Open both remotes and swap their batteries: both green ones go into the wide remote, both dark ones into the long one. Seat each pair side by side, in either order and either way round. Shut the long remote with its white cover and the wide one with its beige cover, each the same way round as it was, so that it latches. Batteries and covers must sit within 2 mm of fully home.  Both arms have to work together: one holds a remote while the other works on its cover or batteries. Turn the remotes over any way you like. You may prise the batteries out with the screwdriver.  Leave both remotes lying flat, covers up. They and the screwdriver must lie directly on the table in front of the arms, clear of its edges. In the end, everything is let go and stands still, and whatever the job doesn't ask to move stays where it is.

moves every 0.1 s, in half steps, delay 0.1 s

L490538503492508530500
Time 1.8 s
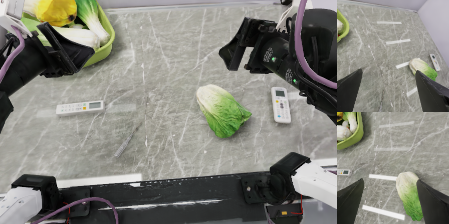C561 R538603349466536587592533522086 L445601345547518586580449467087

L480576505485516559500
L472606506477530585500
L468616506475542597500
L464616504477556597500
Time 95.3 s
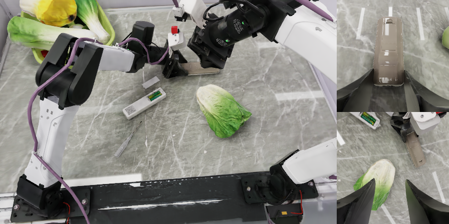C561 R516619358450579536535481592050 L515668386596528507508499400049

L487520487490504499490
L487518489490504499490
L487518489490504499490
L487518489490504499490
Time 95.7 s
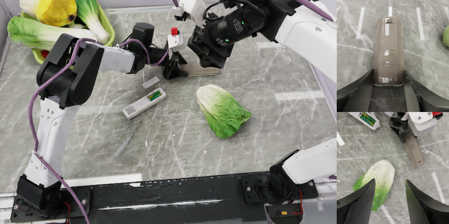C561 R515619359450579536535480591050 L515669386596528507508499400049

L487518489490504499490
L491516489492502502490
L494514492492502502490
L496514492494500504490
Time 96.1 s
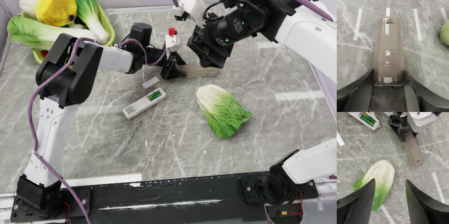C561 R515619359450579536535480591050 L513669386596527505506498400049

L498514494494500504490
L498514494494498504490
L498514494494498504490
L498512494494498504490
L498512494494498504490
L498512494496500504490
L498512496
L498512494
L498512494496498504490
L498512496
L498512496496498502524
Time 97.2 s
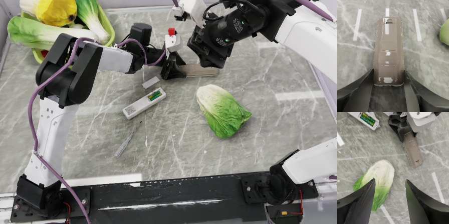C561 R515619359450579536535480591050 L513669386596527504505497400049

L498510496496498502524
L498510496496500502521
L502494508
L501496510
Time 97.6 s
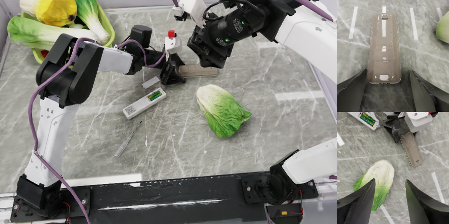C561 R515619359450579536535480591050 L513671384596528502504494400071

L501496510
L501496510
L501470510504496492500
L501444510505496486500
L501420510505496478500
L501396510506498472500
L502372508506498468500
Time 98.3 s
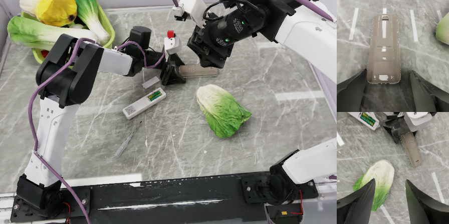C561 R515619359450579536535480591050 L513671383597525504506491401071

L501350510510500465500
L481356479493488482500
L461362448478476501500
L440372421465466522500
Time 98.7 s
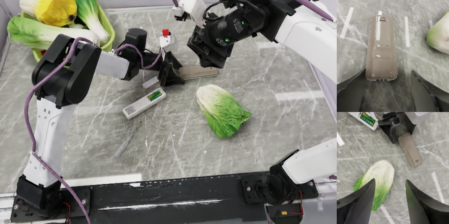C561 R515619359450579536535480591050 L509669377597525505512474404071

L433384416458460538500
L431412412455458552500
L424450398448456563500
L418476383448458573478
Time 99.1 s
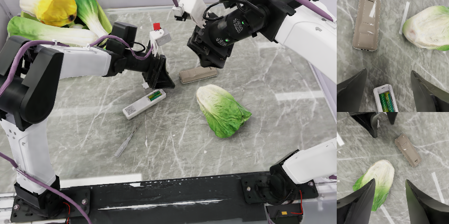C561 R515619359450579536535480591050 L499658365588546514534460415071

L413486375449458581478
L407482377457460588484
L405474380467464592500
L406464389479468595500
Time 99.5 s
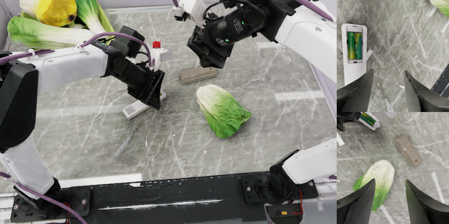C561 R515619359450579536535480592050 L486662344557582505566458437050

L408456395489474598500
L424468420498480580500
L441482447505484560500
L467506484512486533500
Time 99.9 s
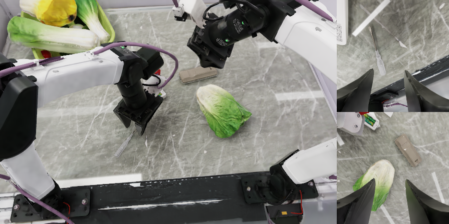C561 R515619359450579536535480592050 L473663324511599494583488445050

L487528509515488513500
L503526518514492501500
L519514527516494493500
L532498534519496487500
